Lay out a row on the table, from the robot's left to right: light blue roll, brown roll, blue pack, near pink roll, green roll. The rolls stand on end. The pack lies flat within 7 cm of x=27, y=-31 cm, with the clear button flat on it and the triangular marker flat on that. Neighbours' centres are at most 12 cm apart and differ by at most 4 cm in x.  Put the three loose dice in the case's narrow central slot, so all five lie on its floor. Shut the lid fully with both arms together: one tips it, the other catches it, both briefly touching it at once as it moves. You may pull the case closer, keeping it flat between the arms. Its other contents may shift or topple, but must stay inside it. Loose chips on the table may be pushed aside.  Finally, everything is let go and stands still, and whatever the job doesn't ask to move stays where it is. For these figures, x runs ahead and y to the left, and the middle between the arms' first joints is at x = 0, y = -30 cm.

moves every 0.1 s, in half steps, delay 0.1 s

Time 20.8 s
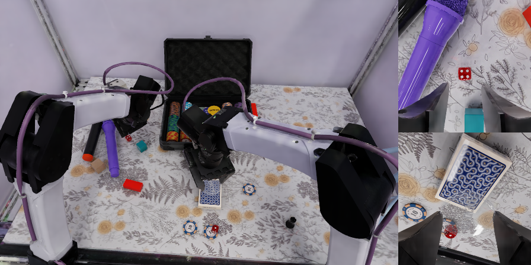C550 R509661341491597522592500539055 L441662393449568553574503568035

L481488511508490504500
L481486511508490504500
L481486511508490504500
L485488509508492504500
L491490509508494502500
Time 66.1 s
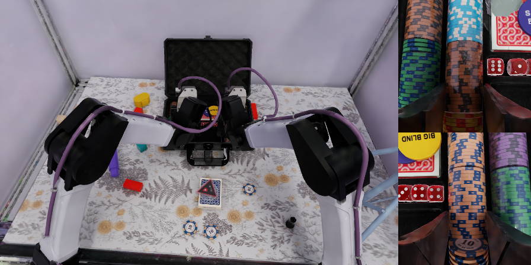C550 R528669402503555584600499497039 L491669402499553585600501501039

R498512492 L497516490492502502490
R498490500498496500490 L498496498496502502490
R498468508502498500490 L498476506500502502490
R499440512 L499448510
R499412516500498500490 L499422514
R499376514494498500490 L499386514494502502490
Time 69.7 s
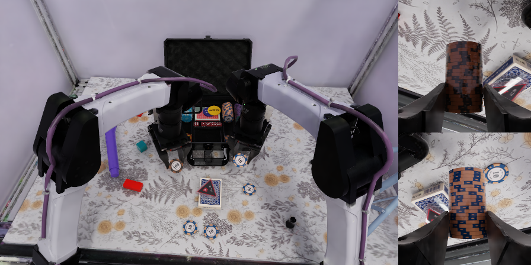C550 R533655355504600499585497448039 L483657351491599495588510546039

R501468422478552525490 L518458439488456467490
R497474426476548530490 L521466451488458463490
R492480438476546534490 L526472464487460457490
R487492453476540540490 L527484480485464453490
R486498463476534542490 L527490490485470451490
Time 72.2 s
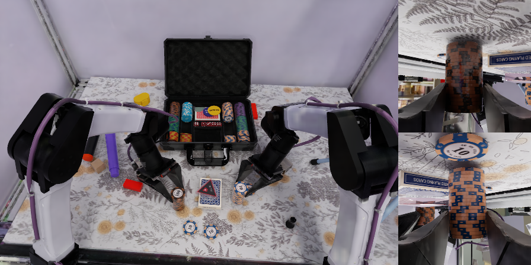C550 R532667338456583466559498419039 L485668334537583459570505572039

R500488498 L505480510506500496490
R498490504 L504486508
R498492508 L502492506
R498492508
R498492508
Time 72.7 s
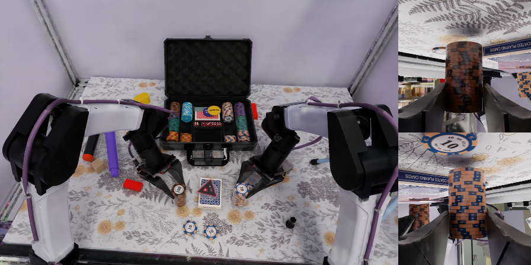C550 R532666337456582464559497419039 L486665336539583462570500572039

R498494506 L498502496
R500498504 L498502496
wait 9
R502512500502500498490 L498512500502500504490
R502522500504500496490 L496520502504500506490
R504530502506500494490 L496530504508500507490
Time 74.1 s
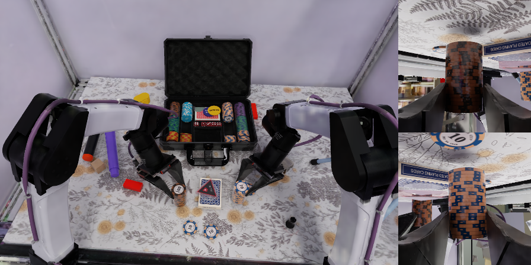C550 R532665338455583466559499419039 L486665335539583461570501572039

R506538500506500492490 L494538504511500511490
R506534498504502492490 L494536502509500511490
R506528498502502492490 L494530500505500510490
R502522498500502494528 L494524498504500508527
R502518496498502494528 L496522496502500506527
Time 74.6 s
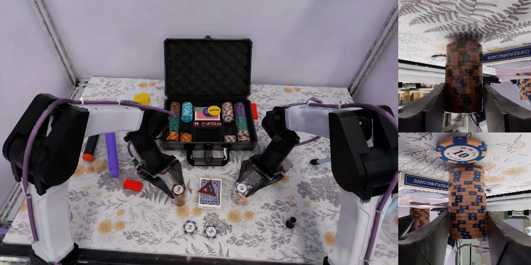C550 R533668339457585469560501420040 L486668337538585464569500572039

R502516494498502494527 L496520496502500506526
R502516494498502494500 L496520494502500506500
R506502498503502488500 L492506498509500513500
R510490501509502481500 L488488507515500519500
R518468507518502471500 L483462517526500528500
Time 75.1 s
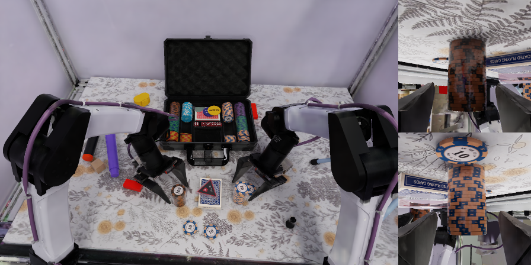C550 R532668338458586469559500420066 L486669336535587465569501572065

R525450513524502462500 L477442521532500534500
R531440518527500454500 L474430532538502540500
R534438526531498450500 L472428536541502544500
R532448536531490450500 L471442548539510546500
R535460542529484450500 L471456558535516546500
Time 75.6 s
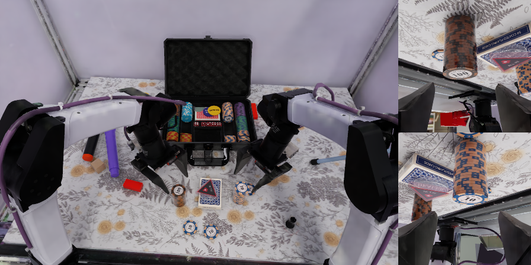C550 R534656341477596485562503422066 L485656340519597485572497570065

R533474550527474454479 L474472572533526542479
R531486556526468458479 L477490580531534540479
R532498558522462461484 L477506582529542540484
R530508560520456461500 L479506583528546538500
R528510562522454463500 L483500587532548534500
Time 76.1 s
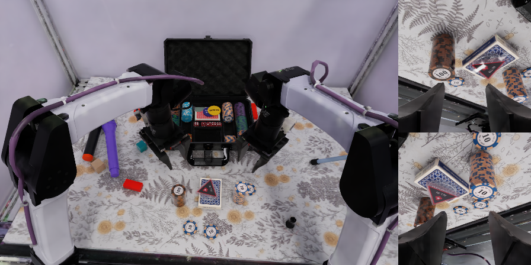C550 R535649350495600499575503434046 L485650353503600503582496557044

R526506565526452464500 L487496589534550530500
R524504569530452466500 L488498593536548530500
R523504577532452468500 L490500601538548530500
R521508587536454470500 L495504611544542527500
R518510597540456471500 L499508622548540525500
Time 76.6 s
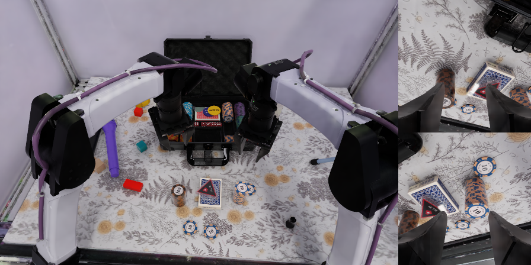C550 R537647357507599513590499456046 L485647366495597522594498533044

R513510585535468476500 L500510602539530520500
R511512587537472478500 L505510610543524517500
R509514590539474478500 L509512618547520515500
R511516585537476480500 L511510612545516513500
R511520589541478479500 L509516620547516515500
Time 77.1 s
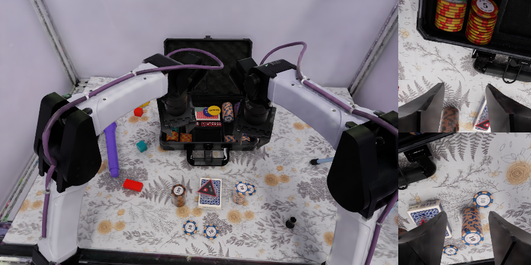C550 R537648367510595531596499473046 L487648380494590542598498518044

R512518595545480479500 L505522622547514515500
R510512592543484481500 L503526612543512515500
R508504598549484483500 L499530618545512515500
R506500602553484485500 L500532624549510513500
R508500596549486485500 L497530618547508511500
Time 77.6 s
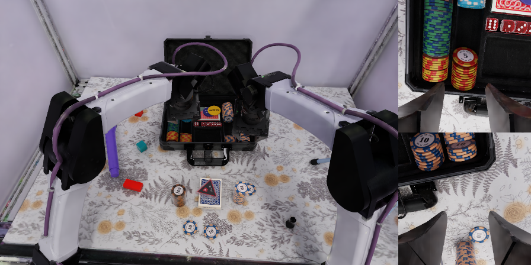C550 R538653376512588546599496484046 L490651394497580560600498508044

R506496602553484487500 L497536620547508509500
R504488606557486488500 L499536616547508509500
R508492600555488489500 L499534608545506507500
R508490594554490491500 L498530596539504508500
R508486592550492493500 L497522582534502506500
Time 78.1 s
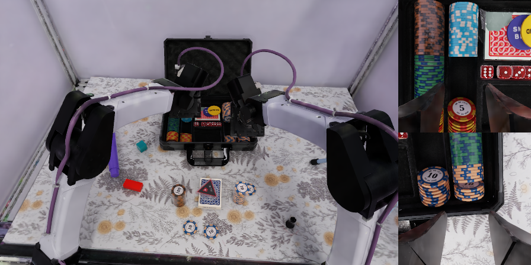C550 R537659386508577563600493495046 L491659407501568574600499500044

R509486586548494493500 L494514572530500504500
R513488577542496493500 L490514561526498504500
R516490565534500494500 L487512553522496505500
R518496559530502494500 L487512543516494505500
R517502553526504494500 L484512535514494505500
